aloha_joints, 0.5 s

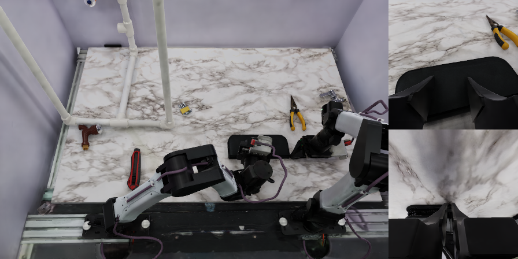R joints -14 92 44 -44 -7 76, 230 -300 17, 0 14 -99, -100 0 0, 9. L joints -76 136 68 58 -62 -11, 268 -152 42, 97 -23 -9, -23 -97 3, 54. Camera -193 82 942, 50 -2 -86, -2 -100 1
[-1.320, 2.381, 1.186, 1.008, -1.081, -0.196, 0.62, -0.247, 1.603, 0.776, -0.774, -0.129, 1.319, 0.10]

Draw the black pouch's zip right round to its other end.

[-1.324, 2.388, 1.183, 0.975, -1.065, -0.211, 0.63, -0.187, 1.822, 1.038, -0.841, -0.108, 1.083, 0.00]
